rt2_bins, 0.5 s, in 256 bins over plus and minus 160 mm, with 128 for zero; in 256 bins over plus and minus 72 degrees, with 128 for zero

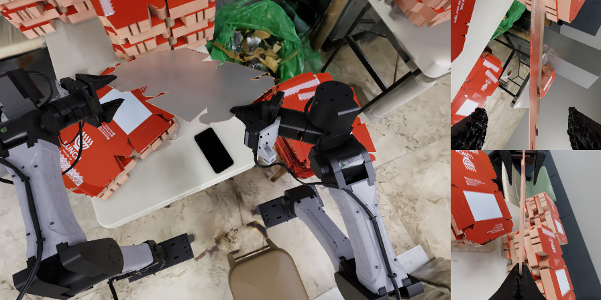R 237 -107 520, 63 75 -20, 51 -20 84, 1. L 416 139 463, 47 -74 -48, 52 -21 83, 60. Camera 42 -11 984, 25 -9 -96, -34 -94 0

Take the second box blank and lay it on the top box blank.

0 128 128 128 128 128 128 255 128 129 128 128 128 128 92
